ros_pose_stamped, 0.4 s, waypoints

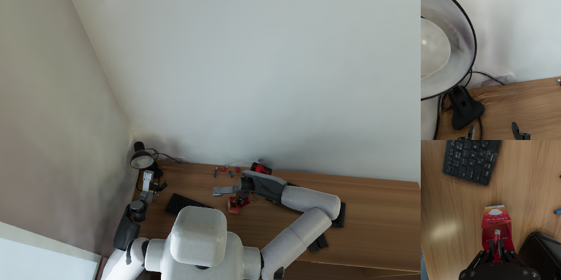R 325 -150 142, 3 4 -100, 100 2 3, 8. L 401 293 127, 81 -10 -58, -13 -99 0, 70. Camera -89 -8 1362, 54 2 -84, 9 -100 3
right_pose: {position: {x: 0.3254, y: -0.1501, z: 0.1420}, orientation: {x: -0.700, y: -0.714, z: -0.024, w: 0.003}}
right_gripper: {position: 0.0083}
left_pose: {position: {x: 0.4007, y: 0.2928, z: 0.1271}, orientation: {x: 0.886, y: -0.056, z: 0.459, w: 0.030}}
left_gripper: {position: 0.0702}

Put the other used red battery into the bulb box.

right_pose: {position: {x: 0.3244, y: -0.1498, z: 0.1193}, orientation: {x: -0.699, y: -0.715, z: -0.022, w: 0.005}}
right_gripper: {position: 0.0000}
left_pose: {position: {x: 0.4007, y: 0.2927, z: 0.1270}, orientation: {x: 0.886, y: -0.056, z: 0.459, w: 0.030}}
left_gripper: {position: 0.0703}
